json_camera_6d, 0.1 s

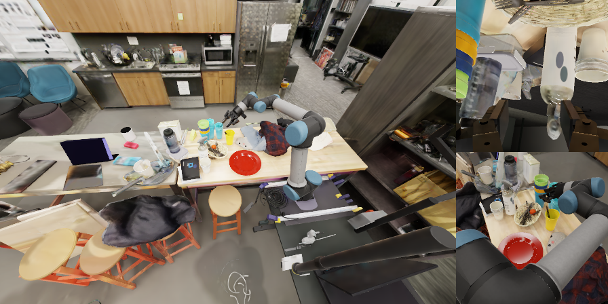R -16 -221 1148, -72 69 11, 59 69 -42, 42. Camera 980, 0 -66 -75
{"arm": {"position": [-0.016, -0.221, 1.148], "rotation": [0.365, 0.236, 0.900, 0.591, 0.689, -0.420], "gripper": 0.042}}

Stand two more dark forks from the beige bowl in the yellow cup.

{"arm": {"position": [-0.029, -0.144, 1.165], "rotation": [0.220, -0.156, 0.963, 0.768, 0.636, -0.073], "gripper": 0.042}}
